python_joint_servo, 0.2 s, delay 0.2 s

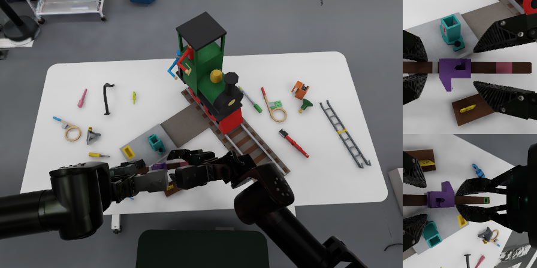R joints -11 -19 39 -113 34 20 60, 377 92 83, 20 72 -67, 90 14 41, 42. L joints -58 60 -85 -140 33 77 1, 372 180 62, 43 -11 -89, -90 -13 -42, 18. Camera 161 -12 856, 39 1 -92, 0 -100 -1
right.servo_j([-0.194, -0.339, 0.682, -1.967, 0.601, 0.348, 1.041])
right.gripper.move(0.042)
left.servo_j([-1.018, 1.038, -1.481, -2.449, 0.572, 1.351, 0.011])
left.gripper.move(0.018)

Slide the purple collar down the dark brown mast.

right.servo_j([-0.201, -0.311, 0.707, -1.918, 0.616, 0.342, 1.009])
right.gripper.move(0.043)
left.servo_j([-1.019, 1.038, -1.481, -2.449, 0.573, 1.350, 0.012])
left.gripper.move(0.000)
